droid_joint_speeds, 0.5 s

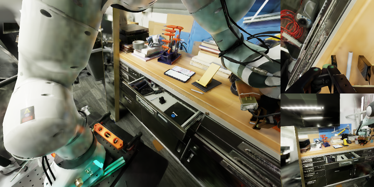R joints -21 33 -25 -102 16 143 21, 499 -490 13, 7 -15 -99, 97 26 3, 35. Camera -12 -297 429, 59 48 -65, 62 -79 -3

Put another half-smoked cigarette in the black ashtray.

[0.01, 0.00, -0.01, 0.00, 0.01, 0.00, -0.01, 1.00]
